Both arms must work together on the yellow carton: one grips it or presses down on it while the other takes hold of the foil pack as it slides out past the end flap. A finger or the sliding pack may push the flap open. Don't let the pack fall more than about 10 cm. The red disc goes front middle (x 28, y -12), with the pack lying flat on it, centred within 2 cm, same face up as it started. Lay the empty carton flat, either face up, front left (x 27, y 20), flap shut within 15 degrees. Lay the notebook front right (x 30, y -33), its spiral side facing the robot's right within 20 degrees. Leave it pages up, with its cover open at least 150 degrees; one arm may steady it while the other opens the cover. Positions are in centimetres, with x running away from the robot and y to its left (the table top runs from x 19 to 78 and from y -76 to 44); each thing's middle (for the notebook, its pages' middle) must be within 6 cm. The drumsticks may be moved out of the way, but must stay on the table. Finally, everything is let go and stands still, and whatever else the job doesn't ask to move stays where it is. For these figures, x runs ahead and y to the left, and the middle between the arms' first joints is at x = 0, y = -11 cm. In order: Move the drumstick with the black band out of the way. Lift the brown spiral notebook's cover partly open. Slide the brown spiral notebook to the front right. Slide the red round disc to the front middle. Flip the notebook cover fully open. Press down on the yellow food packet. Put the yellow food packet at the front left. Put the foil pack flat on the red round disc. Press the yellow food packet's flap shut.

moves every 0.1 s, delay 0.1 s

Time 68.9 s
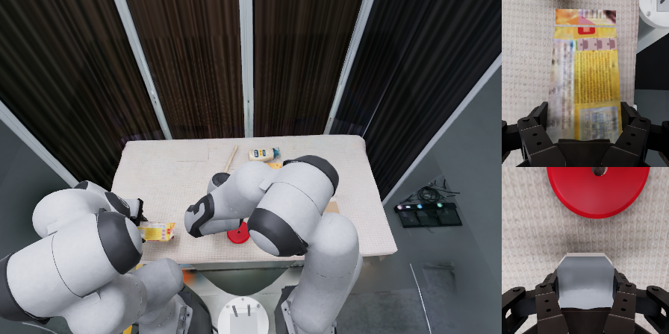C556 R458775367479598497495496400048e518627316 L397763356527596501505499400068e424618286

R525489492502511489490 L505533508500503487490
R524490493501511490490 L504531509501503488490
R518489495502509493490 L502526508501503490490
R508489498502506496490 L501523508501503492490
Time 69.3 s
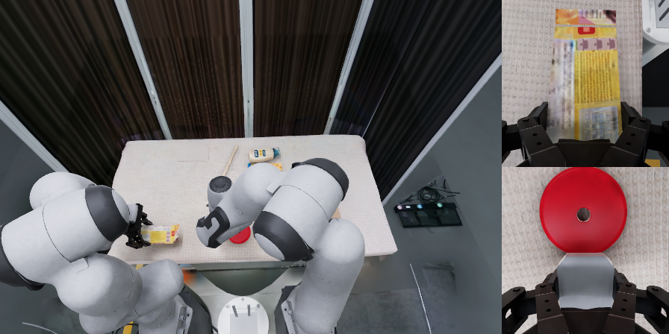C556 R470775364495600499485498401048e522625313 L400773356541591501505499400068e415620300

R501489500502504499490 L501519508501503494490
R496489502502503500490 L501516508501503494490
R494489503502502501490 L501510507501503496490
R494490504502502501490 L500509507502503496490
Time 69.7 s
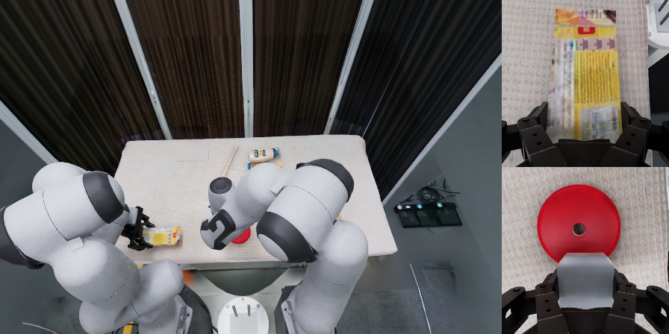C556 R472775363497600499482498402048e523624312 L400778356546589501505498400068e410622309

R494490504502502501490 L500508507502503496490
R494491503 L501508507502503496490
R496493502 L501509506502503496490
R498496501 L501509506502503496490
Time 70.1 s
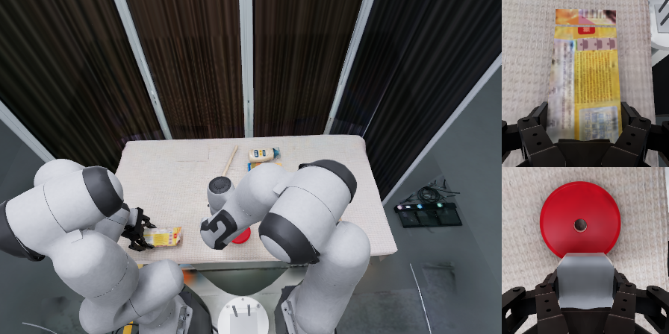C556 R471773363497600500481499402048e524623311 L401780356547588501504498400068e408623313

L500506506502502497490
L500504506502502498490
R500502500 L499501507502502498490
R500502500 L499500507502502498490
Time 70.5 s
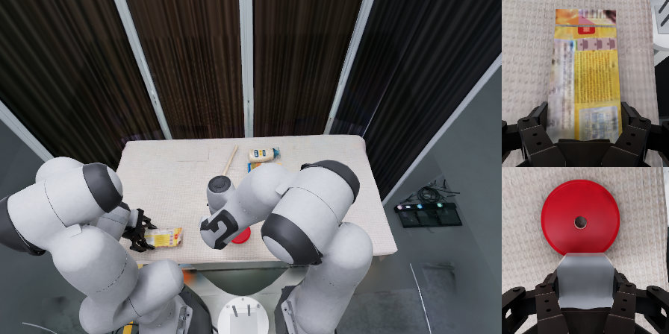C556 R471772363496600501480500402048e525623310 L401783356549587500504498400068e407625316

R500502500 L499500507502503498490
R500502500 L499500506502503498490
R500502500 L500500505502502498490
R500502500 L501500503
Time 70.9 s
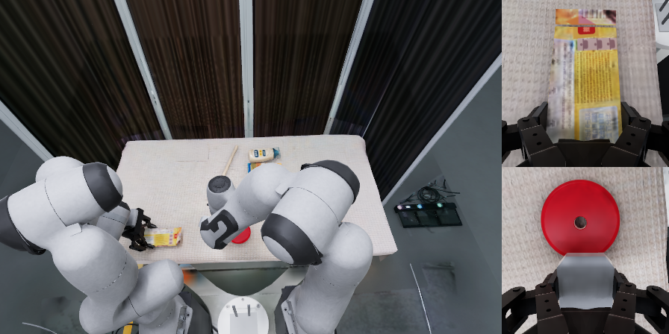C556 R471772363496600500480500402048e525623310 L400783357549587501503499400068e406625316

R500502500
R500502500
hold
hold
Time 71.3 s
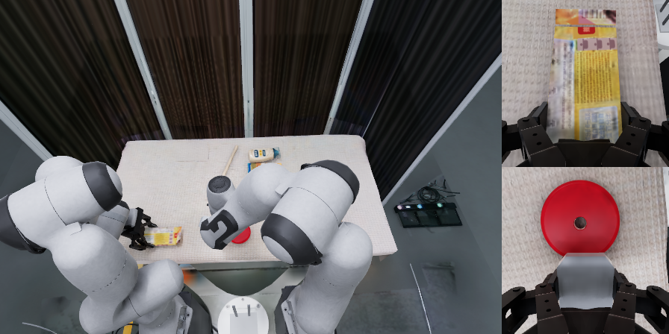C556 R471772363497600500480500402048e525623310 L401783358550587501502500400068e406625317

hold
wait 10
R514501499
R529503496
R532503496
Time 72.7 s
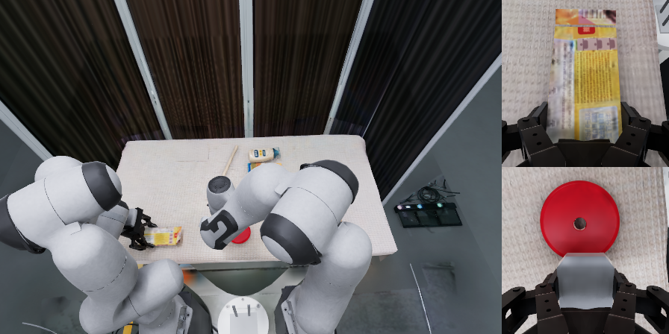C556 R471772363497600500480500402048e525623311 L401783358550586501502500400068e406625317

R542502495
R548499494
R542496494
R540498493
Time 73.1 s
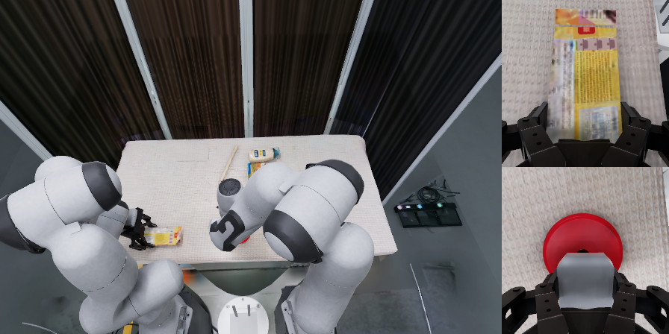C556 R481775362498600500479500402048e527623311 L401783358550586501502500400068e406625317

R537501492
R529507492
R521512493
R513509495
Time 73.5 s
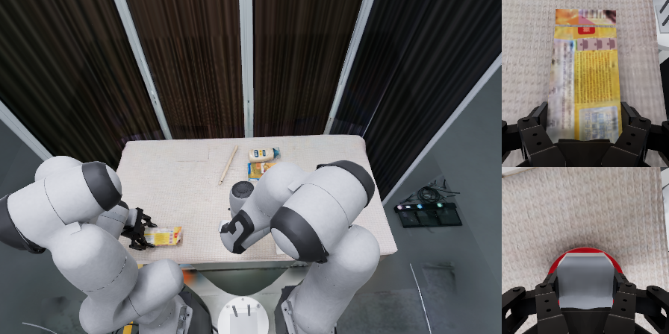C556 R490777361498600500480500402048e530622311 L401783358550586501502500400068e406625317

R508506498
R505503499
R504502499
R503501499
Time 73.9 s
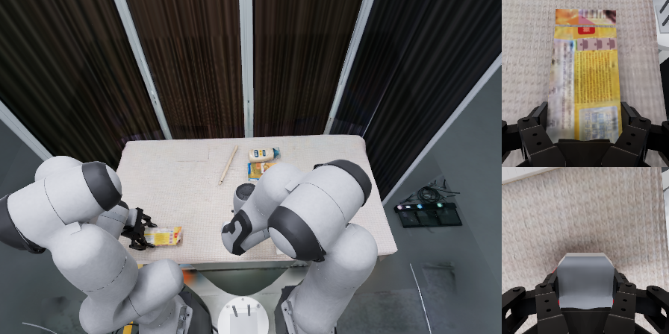C556 R492779360497600500480500402048e529622311 L401783358550586501502500400068e406625317

R503501499
R504502498501500500532
R503502498500500500532
R503502499500500500532
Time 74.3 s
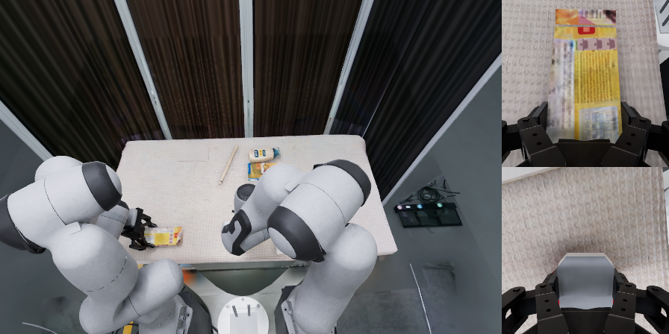C556 R492779360497600501480500402052e529622311 L401783358551586501502500400068e406625317

R501501500500500500524
R501500500500500500515
R501500500500500500506
R502488499
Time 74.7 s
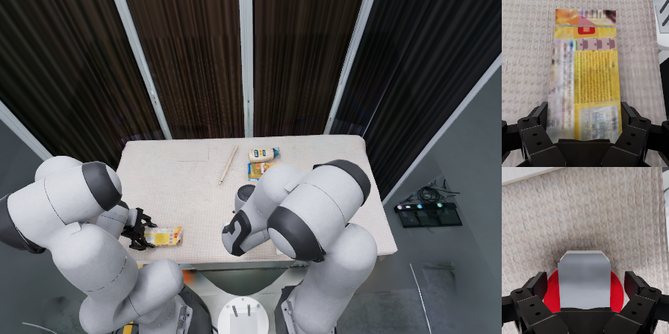C556 R493779360497600501480500402080e529622311 L401783358551586501502500400068e406625317

R502475498
R494461499500500500500
R487450498499500500500
R474458498499499500480
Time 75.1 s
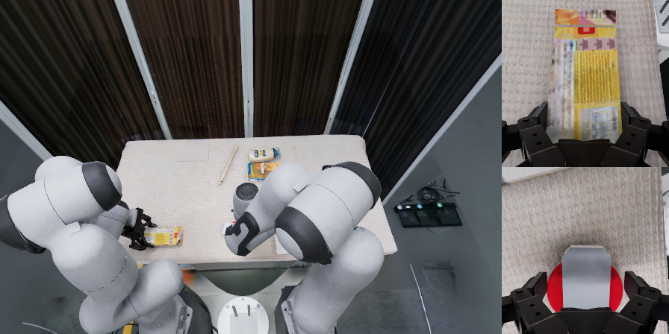C556 R491775360497600502483501401080e533621309 L401783358550586501502500400068e406625317

R464470498499498500480
R457483498499497498484
R468494496498498497494
R465499497498498496485
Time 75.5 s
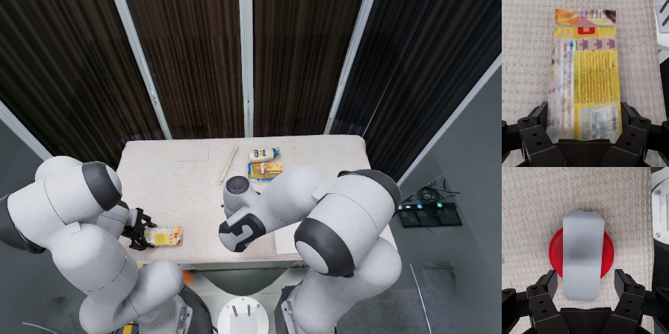C556 R482766360495600502487502401060e539619304 L401783358550586501502500400068e406625317

R461502498498498496485
R454503499498498496489
R449503499498498496483
R447503500498497496485
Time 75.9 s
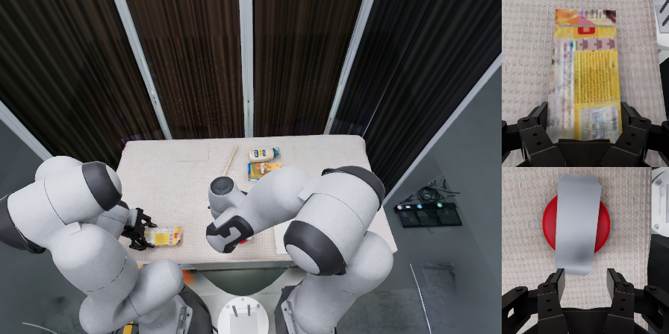C556 R472765360495600502492502400045e535620305 L401783358550586501502500400068e406625317

R447504501498497496485
R448504501498497496476
R448504501498498496485
R451503501498498496486
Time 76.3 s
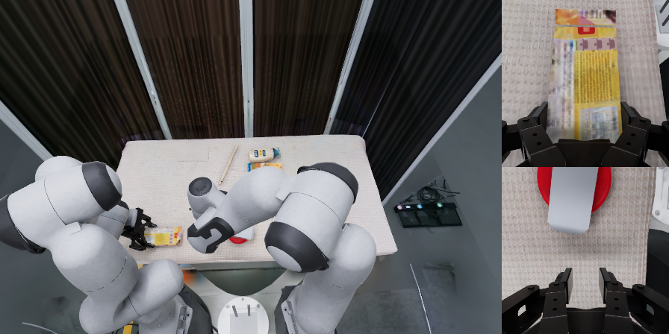C556 R457765359496600502498502400029e526622308 L401783358550586501502500400068e406625317

R463502502498499496500
R468502502498500496485
R473501502499500496485
R475500501499501497489
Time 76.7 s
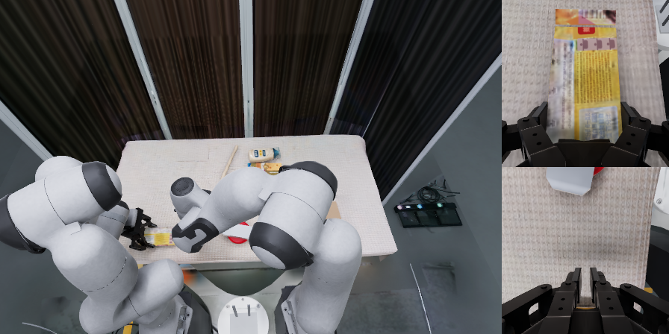C556 R444766359497600501503501400007e517626310 L401783358550586501502500400068e406625317

R478500501499501497500
R481499500499501497500
R485499501499501497500
R486499500499501497499
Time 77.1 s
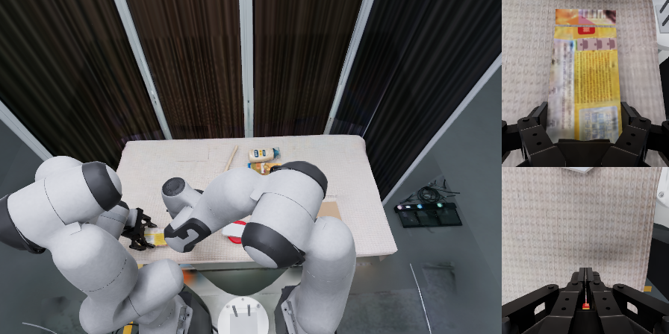C556 R438767359497600501505501400002e514627312 L401783358550586501502500400068e406625317

R488499500499502496499
R488498500499502496499
R488498500499502497499
R491498501500502497499
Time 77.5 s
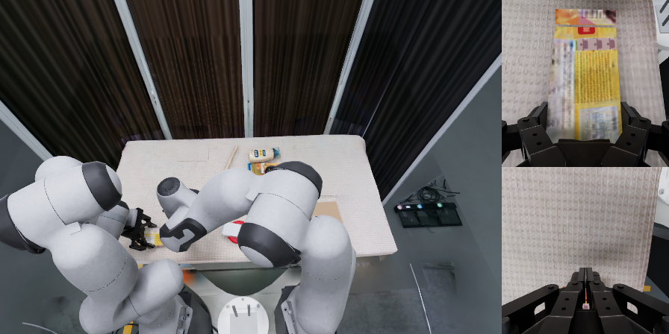C556 R435767359498600500506500400002e512629312 L401783358550586501502500400068e406625317

R494498501500502497499
R497498500500502497499
R498498500500502497499
R499497500500503497499
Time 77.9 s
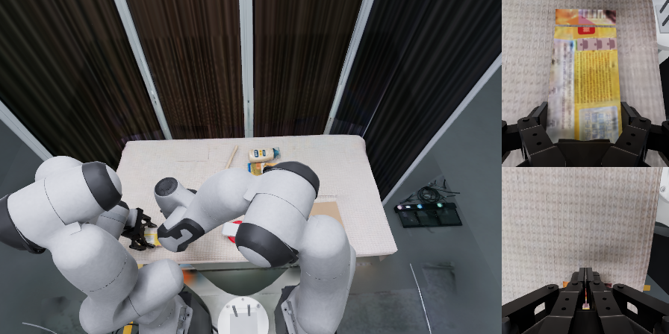C556 R434767359497600500507501400002e511629312 L401783358550586501502500400068e406625317

R499497500500503497499
R499497501500502497499
R500498502
R501499504
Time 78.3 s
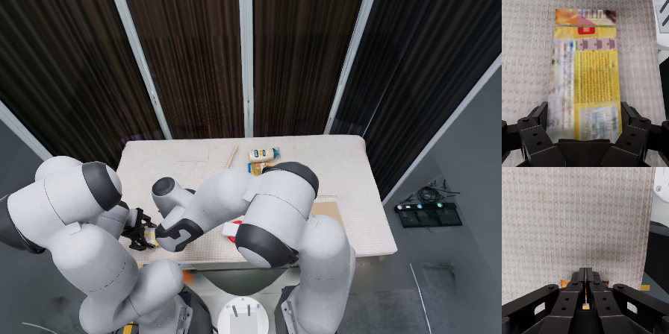C556 R433766358499600499504499400002e511629312 L401783358550586501502500400068e406625317

R502501504
R502501503
hold
hold
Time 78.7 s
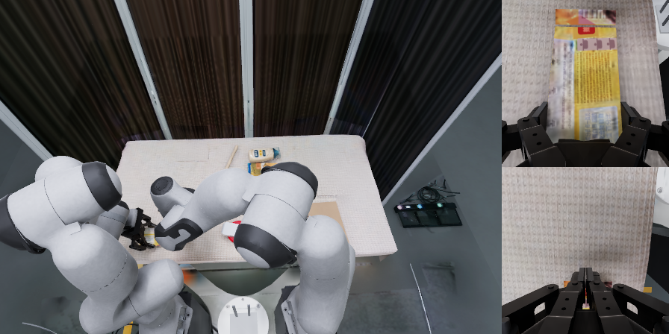C556 R433766359500600500504500400002e510630312 L401783358550586501502500400068e406625317

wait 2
R485502499
R471504499
R469505499
R466512499
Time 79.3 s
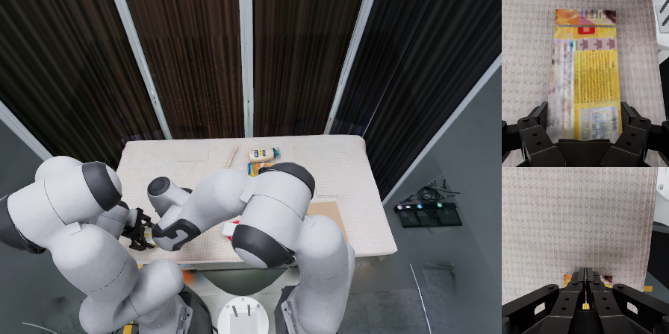C556 R430766359500600501504501400002e508631313 L401783358550586501502500400068e406625317

R466517499
R482523500
R497528500
R514523501
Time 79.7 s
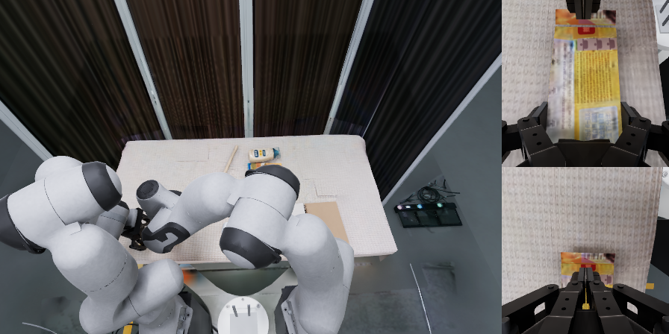C556 R422769358501600501505501400002e503634314 L401783358550586501502500400068e406625317

R522516502
R519508503
R513502502500499503499
R508504501500498503499
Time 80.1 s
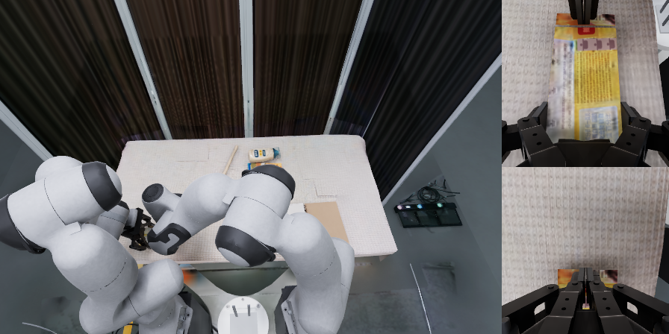C556 R426776359503600500503500400002e500636315 L401783358550586501502500400068e406625317

R506509500500498504499
R503513500500498504499
R502518500500498503499
R496515500500498503499
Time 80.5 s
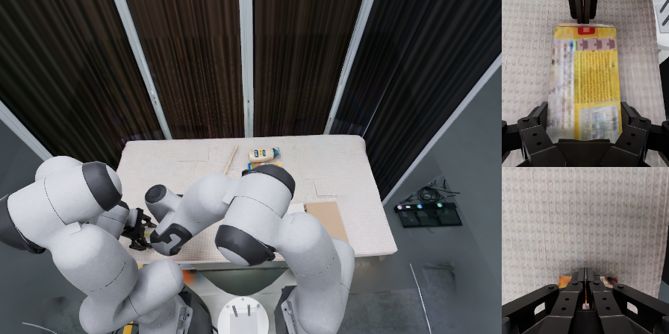C556 R428778359503600500503500400002e500636316 L401783358550587501502500400068e406625317

R490510500500498503499
R484505500500498504499
R479502500500498504499
R482501500500498503499
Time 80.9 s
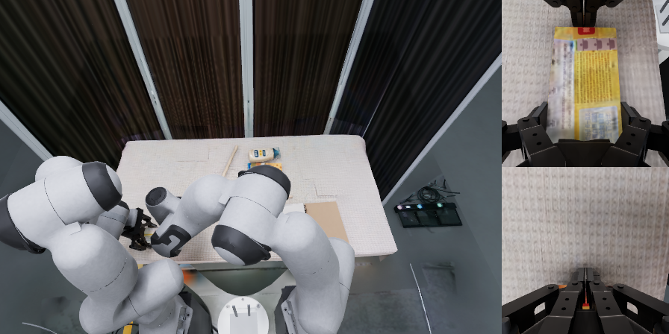C556 R427781359503600500503500400002e498638316 L401783358550587501502500400068e406625317

R487502500500499503499
R489502499500499503499 L502500500
R491501499 L503500500
R502500499 L504500500500501499516
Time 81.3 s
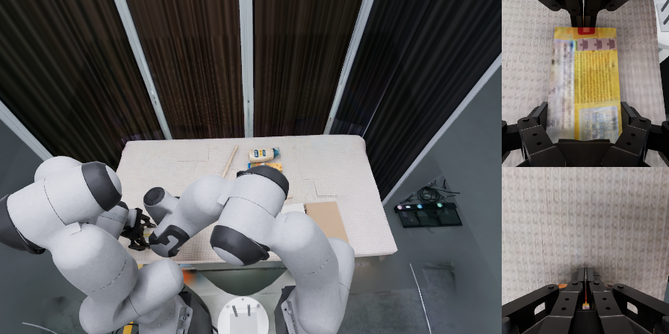C556 R425781359503600501504500400002e498639317 L400783358550587502503500400068e406625316

R513498500 L504501500500501499516
R517483500 L504501500500501499516
R521468500 L502501500500501499510
R519464499499498503499 L500500501
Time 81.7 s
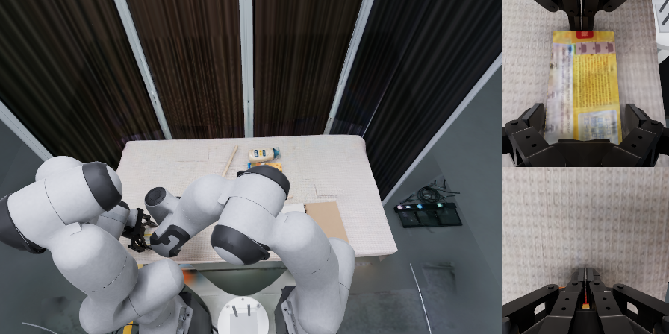C556 R426781359502600501503500400002e498639317 L401783357550587501502500400083e406625317

R519447498499498502540 L497484500
R520435496499498501540 L495468499
R518447495499498500540 L489461500
R517464495499498500540 L484460501501497501500
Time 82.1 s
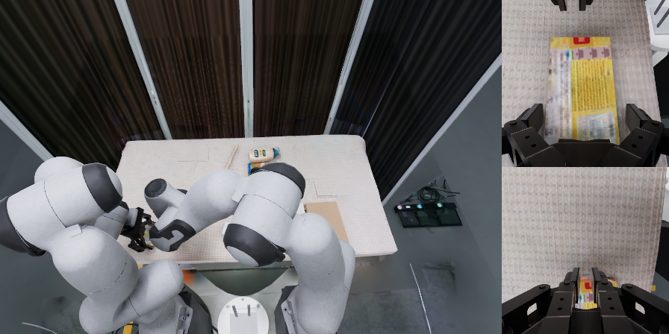C556 R428768360501600501503501400018e506632314 L401780357551586499499499400085e407624314

R517483495499498500540 L484465500501497501500
R516496496499499500540 L485472498501497501500
R515501497499499500540 L488479496500497500500
R513500498499499500536 L490484496
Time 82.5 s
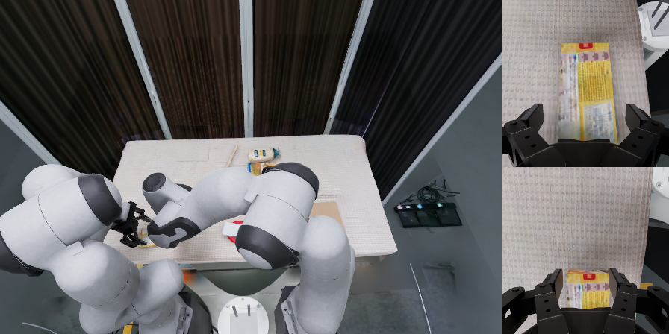C556 R429761359500600501503501400054e511629312 L397771358550586500500500400085e410621305

R509497499500498501527 L491486496
R505495499500498501518 L490487497
R501495498500499501510 L490487498
R498497498 L489486500
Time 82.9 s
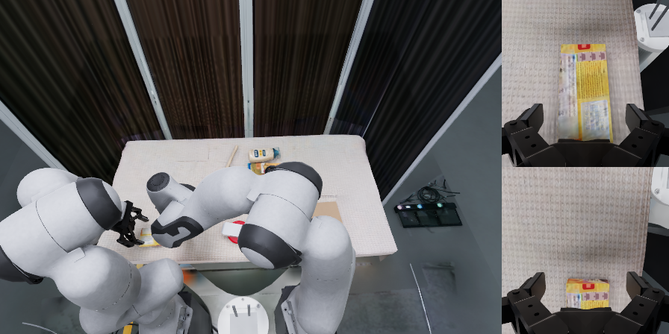C556 R432762359501600500504500400085e512628312 L396768357551586500500500400085e411620302

R498500499 L490488500
R498502500 L492490501
R499503501 L493492500
R499502501 L494494500
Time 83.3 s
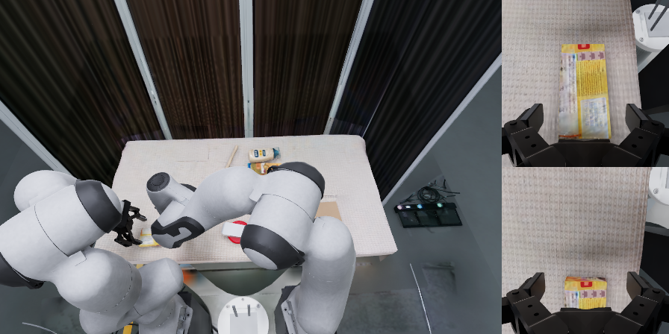C556 R432761359500600500505500400085e513628311 L395767357551586500500500400085e412620301

R499502501 L494494500
R498502501 L494495500
R498502501 L494495500
R498502501 L496496500
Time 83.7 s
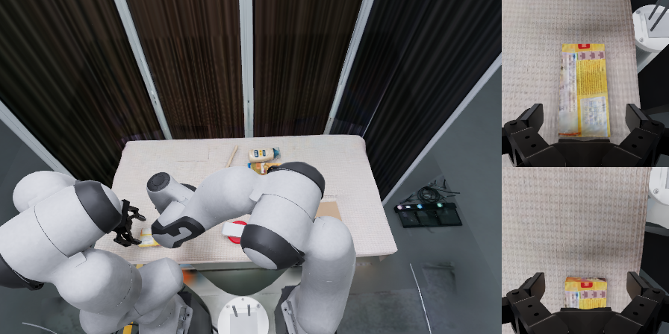C556 R432761359501600500505500400085e513628311 L394766357551586500501500400085e412620300

R498502501 L498498500
R498502501
R498502501
R498501501
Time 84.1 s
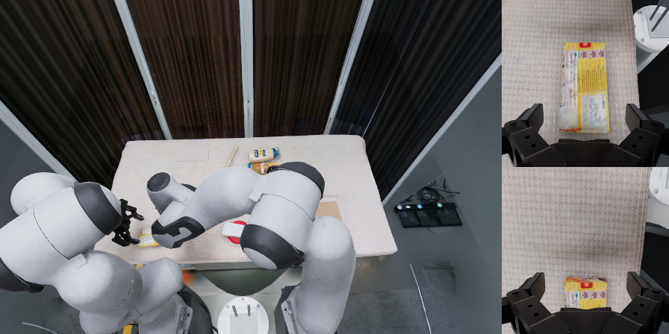C556 R432761359501600500505500400085e513628311 L393765357551586501502500400085e412620299

R498500501
R498499501
R498499501
hold
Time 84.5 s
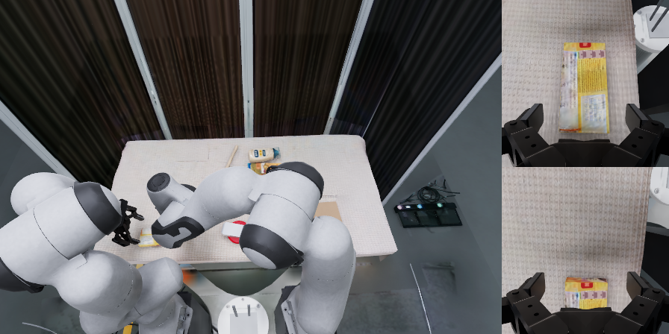C556 R432761359501600500505500400085e513628311 L393765357551586501502500400085e412620299

hold
hold
hold
hold
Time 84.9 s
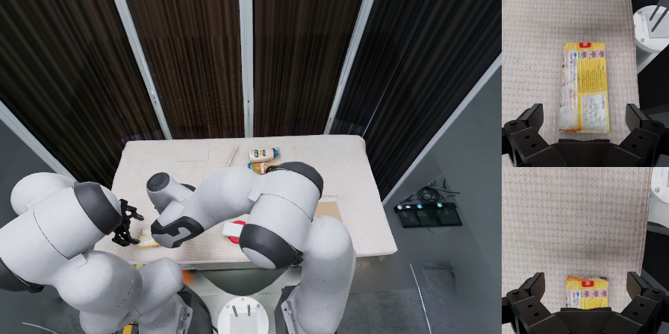C556 R432761359500600500505500400085e513628311 L393765357551586501502500400085e412620299

hold
hold
hold
hold
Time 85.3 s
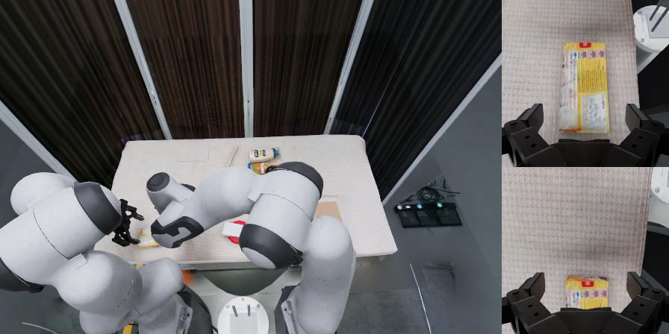C556 R432761359500600500505500400085e513628312 L393765357551586501502500400085e412620299

hold
hold
hold
hold
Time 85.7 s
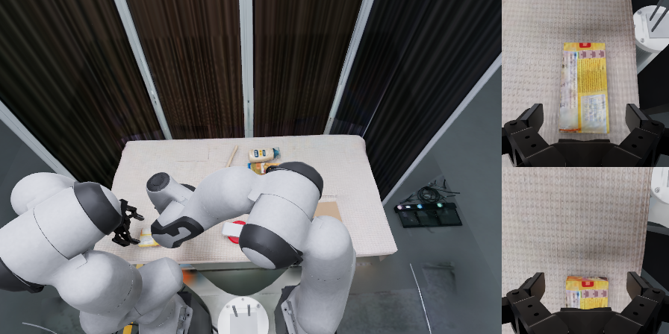C556 R432761359500600500505500400085e513628312 L393765357551586501502500400085e412620299

hold
hold
hold
hold
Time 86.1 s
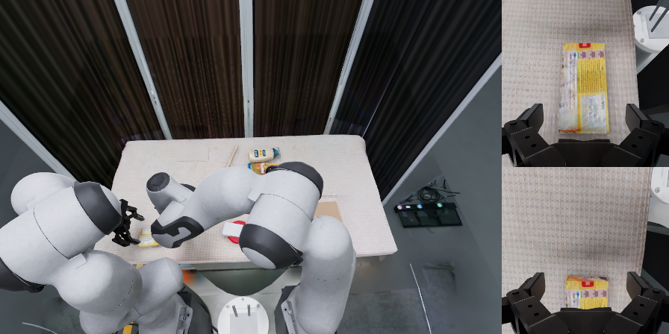C556 R432761359500600500505500400085e513628312 L393765357551586501502500400085e412620299

done
